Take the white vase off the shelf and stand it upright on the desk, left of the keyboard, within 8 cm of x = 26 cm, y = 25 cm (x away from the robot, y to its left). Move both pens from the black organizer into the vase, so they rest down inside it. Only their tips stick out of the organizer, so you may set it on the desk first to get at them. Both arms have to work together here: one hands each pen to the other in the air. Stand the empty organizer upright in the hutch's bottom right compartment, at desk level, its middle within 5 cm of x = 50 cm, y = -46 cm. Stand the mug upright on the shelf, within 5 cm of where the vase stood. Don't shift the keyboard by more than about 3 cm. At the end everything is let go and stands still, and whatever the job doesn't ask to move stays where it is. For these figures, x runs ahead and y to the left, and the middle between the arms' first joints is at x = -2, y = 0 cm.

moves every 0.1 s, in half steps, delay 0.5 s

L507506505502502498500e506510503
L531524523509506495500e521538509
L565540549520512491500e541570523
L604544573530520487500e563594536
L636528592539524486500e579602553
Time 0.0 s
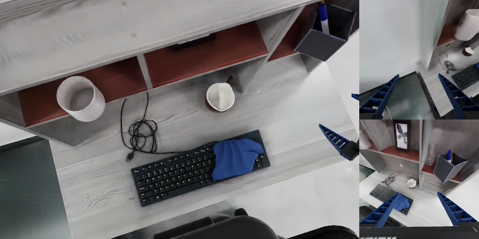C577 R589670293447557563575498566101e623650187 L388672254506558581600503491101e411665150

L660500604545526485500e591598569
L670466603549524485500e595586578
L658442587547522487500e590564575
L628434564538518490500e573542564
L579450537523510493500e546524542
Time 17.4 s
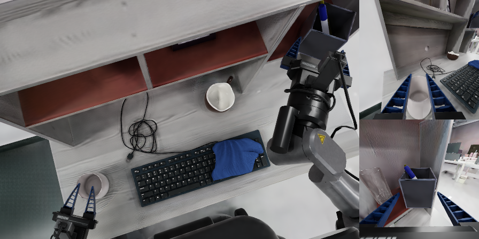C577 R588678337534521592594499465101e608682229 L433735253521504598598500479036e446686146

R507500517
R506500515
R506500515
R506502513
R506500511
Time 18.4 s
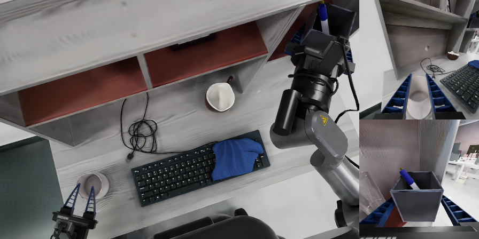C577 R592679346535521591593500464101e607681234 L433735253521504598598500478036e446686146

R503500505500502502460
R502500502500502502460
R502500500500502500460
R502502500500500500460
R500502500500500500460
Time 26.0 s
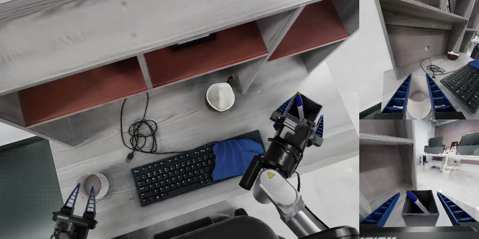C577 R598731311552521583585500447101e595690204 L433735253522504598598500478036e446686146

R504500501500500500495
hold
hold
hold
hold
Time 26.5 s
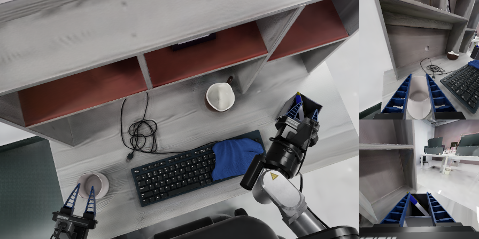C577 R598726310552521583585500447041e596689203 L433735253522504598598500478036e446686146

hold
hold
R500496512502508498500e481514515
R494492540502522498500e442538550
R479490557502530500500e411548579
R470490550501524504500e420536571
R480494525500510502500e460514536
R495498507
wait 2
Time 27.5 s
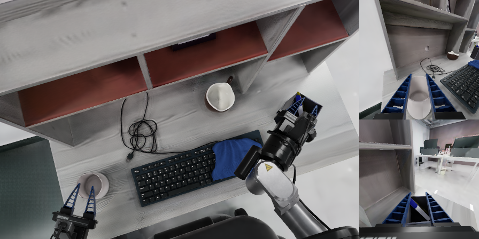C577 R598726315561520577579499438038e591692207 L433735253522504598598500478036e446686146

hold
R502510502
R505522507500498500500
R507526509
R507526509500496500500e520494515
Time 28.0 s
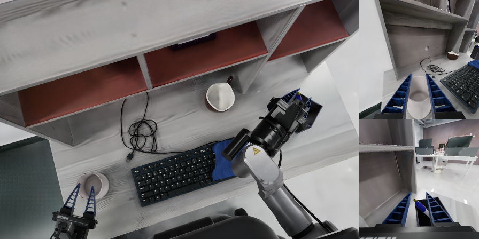C577 R595725319566521572574500433038e582696215 L433735253522504598598500478036e446686146

R505524509e522494518
R501524506
R497526504
R496520501
R494514499
R494508501
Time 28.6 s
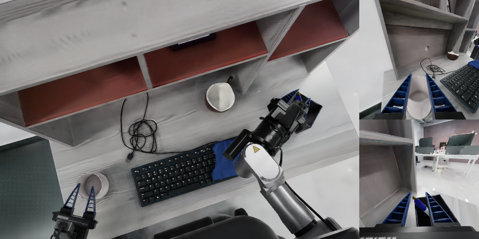C577 R596731321565521573575500434038e583696217 L433735253522504598598500478036e446686146

R496504501
R503500496495498495500e516496504
R508498489492498489500e520494501
R512494486488498484500
R515496482486498484500
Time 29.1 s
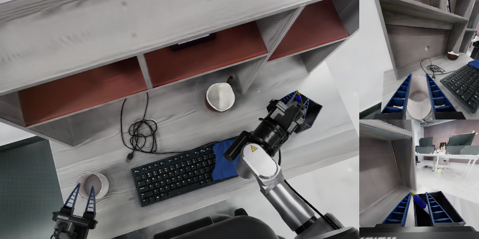C577 R597736321565521573575500434038e584696219 L433735253522504598598500478036e446686146

R519496481486500484488
R519496479484500483488
R515498482486498486493
R507500491493500493473
R501500496498500498473
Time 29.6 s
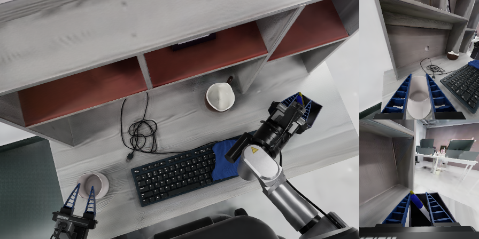C577 R599735319566520572575489435038e586695220 L433735253522504598598500478036e446686146

R498500500500500500485
R498500500500500500486
R498500500500500500486
R498488500502500502490
R498476500503498505490
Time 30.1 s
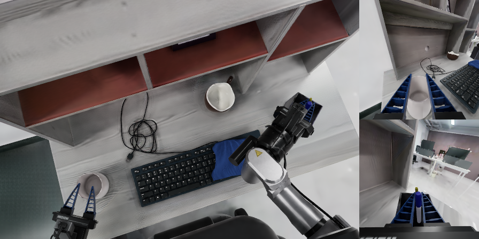C577 R603734316568520570573474437016e589694218 L433735253522504598598500478036e446686146

R502470498505500505490
R504476499
R502476498503500505490
R502472498503500505490
R502468498503500505490
R500470498505500505490
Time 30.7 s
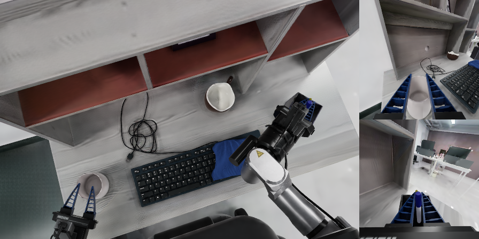C577 R602731316567520571574476437015e590694217 L433735253522504598598500478036e446686146

R502470498506500503490
R502470498504500503490
R502470498503502505490
R502482498
R502480498504500503490
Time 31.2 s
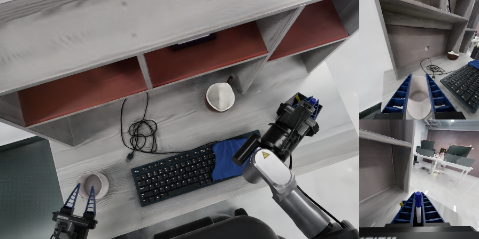C577 R602725316566521572575481436015e592693215 L433735253522504598598500478036e446686146

R500474498503500505490
R502470498
R502470498503500505490
R502470498505500505490
R500470498506500503490
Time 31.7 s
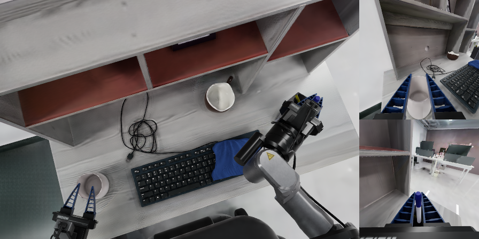C577 R602718315566521572575486435015e594692214 L433735253522504598598500478036e446686146

R500470498503500505490
R502480498
R502480498504502503490
R502476498504502503490
R500470500505500505490
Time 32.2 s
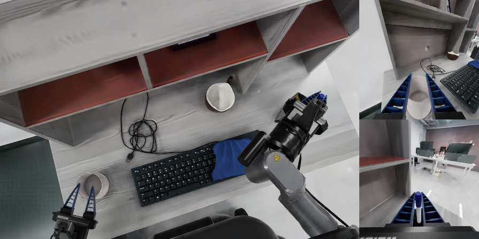C577 R602711315565521573576491435015e595691213 L433735253522504598598500478036e446686146

R500468500505500505490
R500470498504500503490
R500470498503500505490
R502470498503500505490
R502480498
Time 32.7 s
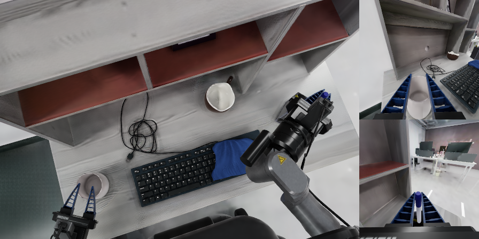C577 R602705315565521573576495435015e596691213 L433735253522504598598500478036e446686146

R502492498
hold
hold
hold
R491490509505494497490e508496501
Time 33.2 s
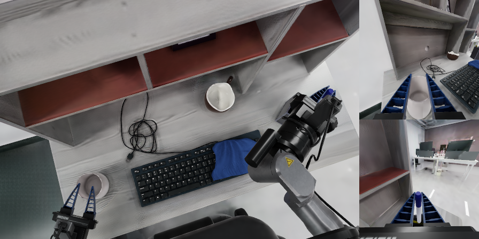C577 R602698314564521574576500435015e597690213 L433735253522504598598500478036e446686146

R456468525516476488490e528484502
R403450540527450480490e552468506
R353458532526426476490e569450509
R318486502518412474490e577438510
R304522461507408479490e573432513
R323554426495412481490e563432514
R366566412486430484490e549440512
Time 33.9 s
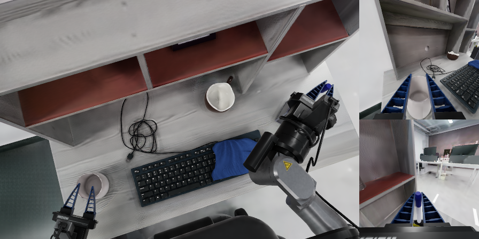C577 R595692318555510583583501445015e601687214 L433735253522504598598500478036e446686146

R425554434487458490490e529462509
R470524469494482497490e512484504
R493508493
R498502498
hold
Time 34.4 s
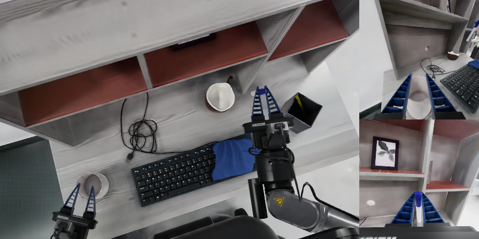C577 R551693311483496598598489517016e618673216 L433735253522504598598500478036e446686146

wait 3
R465494493502488502490e498502512
R381478469507456507490e494506542
R299468426513420510490e486508575
R272482376514400502490e481504596
R305512346510400489490e478496600
R367534356509416481490e481488586
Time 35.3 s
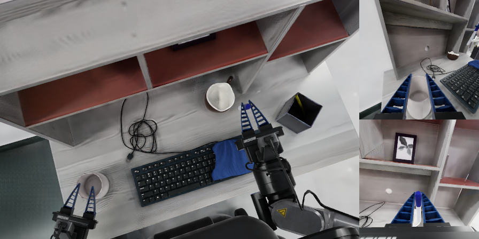C577 R543697305468501595594487532016e621669219 L433735253522504598598500478036e446686146

R433534409506448485490e485490556
R477516466503480492490e492494525
R495502495
hold
hold
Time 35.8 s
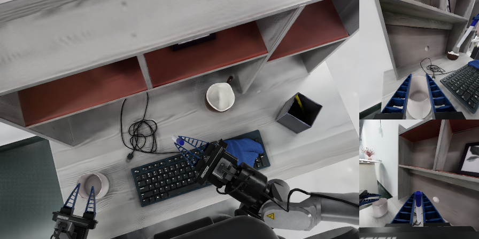C577 R496696277412496547547484587016e617669236 L433735253522504598598500478036e446686146

hold
L534478528506514501500e488506512
L623424580517552507500e457514542
L720368605530590515500e423520577
L758352570533606525500e408514599
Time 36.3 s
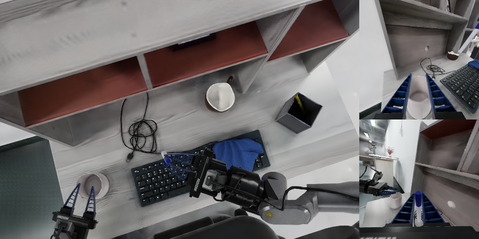C577 R491699269406499533532480593016e616668242 L433735253522504598598500478036e445686147

L727382511528594531500e417502594
L640430483520560525500e445496564
L557474487508524511500e478496527
L513496496502506502500
L502500500
hold
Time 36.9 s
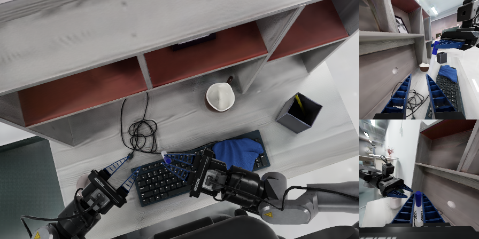C577 R491699269406499533532480593016e616668242 L476711268575496566566519427036e432689160

hold
hold
L504500503
L509500505
L511500508
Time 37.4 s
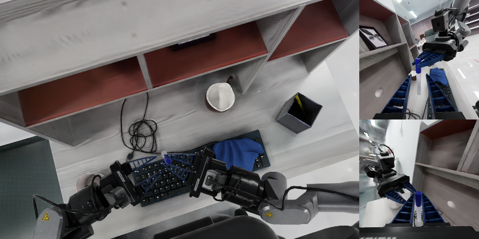C577 R491699269406499533532480593016e616668242 L489705266586499551549528418036e426688167

L511498508
L511498508
L511498508
L509498507
L509498507
L509498507
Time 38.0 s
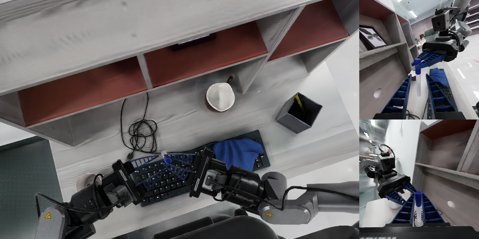C577 R491699269406499533532480593016e616668242 L490705267586499551549528417036e426689168

L509498507
L509498505
L509498505
L509498507
L509496507
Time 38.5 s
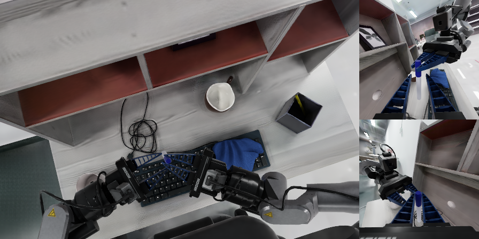C577 R491699269406499533532480593016e616668242 L492705269586499551549528417036e427689169

L509498505
L505498505502500500464
L504498503502500500464
L502498502500500500478
L500500502500500500485
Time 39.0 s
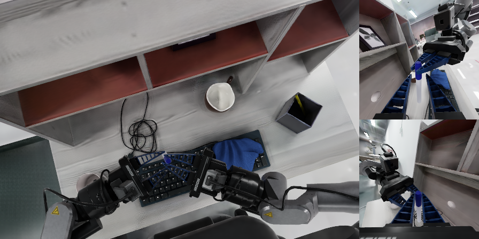C577 R491699269406499533532480593016e616668242 L494705270586499551549528417036e427690171

L500500502500498500485
L500498500500498500485
L500498500
L500500500
hold
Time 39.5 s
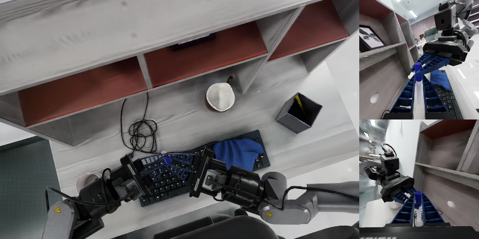C577 R491699269406500533532480593016e616668242 L495705270586499551549528417016e427690171

hold
R500500500500500500521
R500500500500500500521
R500500500500500500516
hold
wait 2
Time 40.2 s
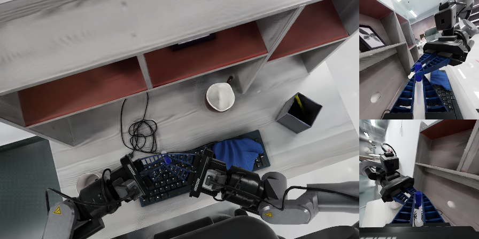C577 R491699269406499533532480593017e616668242 L495705270586499551549528418015e427690171

hold
R500488500
R500476500
R502470502
R502472502
R502482502
R502494502
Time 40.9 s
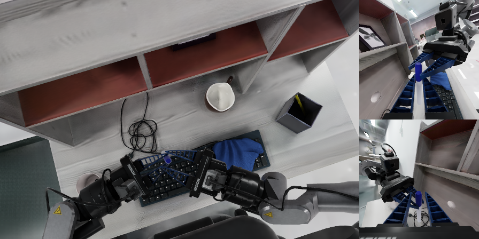C577 R491699269405500533532480593035e616668242 L495705270586499551550528418015e428690171

hold
hold
L462514496492494501490e488490486
L368542475474480500490e462460447
L270562446453464501490e437420409
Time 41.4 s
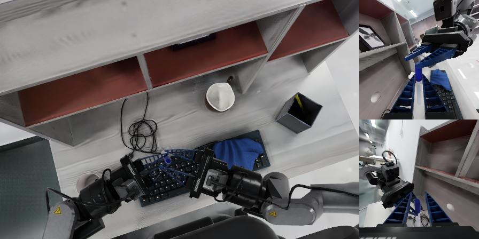C577 R491693269405499533532480593035e618666242 L495705270586499551550528418015e427689170

L229550421447456504490e429390398
L260514418459462506490e440386418
L345494444475478506490e463418452
L437496476490492502490e484464483
L487498494
hold
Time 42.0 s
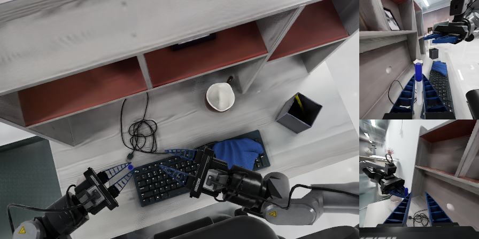C577 R491693269405499533532480593035e618666242 L463712263576511564564510424015e420680160

hold
hold
hold
L498514500
L498526500
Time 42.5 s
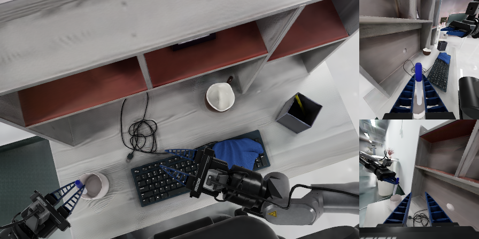C577 R491693269405500533532480593035e618666242 L437712254566523572574500432015e412666150

L500528500
L500528500
L500530500
L500530502
L500528502
L500518502
L500520502
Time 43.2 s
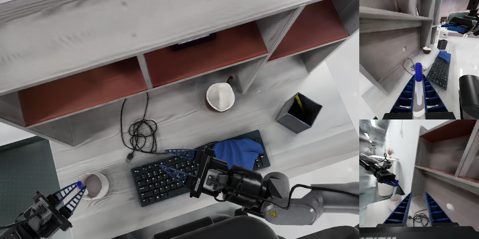C577 R491693269405500533532480593035e618666242 L437717253566524572574500432015e413668151

L500526500
L500530500
L500528502
L500528502
L500528500
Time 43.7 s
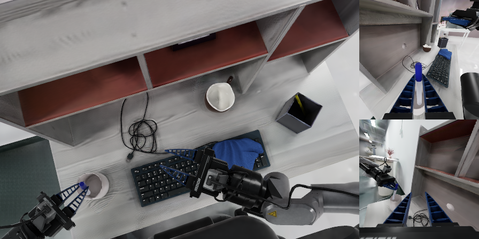C577 R491693269406499533532480593035e618666242 L436724253566524572574500432015e414672153

L502530500
L502520502
L502520502
L500522502
L502524502
